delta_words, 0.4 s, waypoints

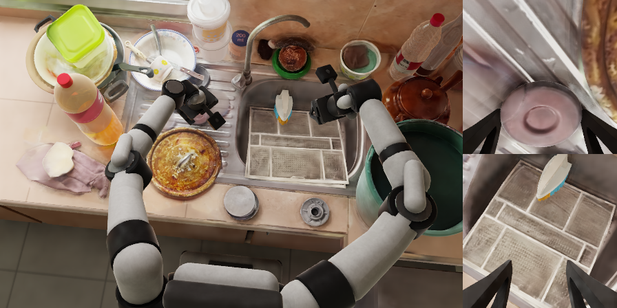R 254 1051 495, -27 93 25, 91 16 38, 49. L -99 1219 565, 0 100 0, -73 0 -68, 72. Camera 1225, 0 94 33, 100 0 0

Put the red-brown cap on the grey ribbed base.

R right 0 open 1 L left 6 up 40 away 3 ccw 1 close 7
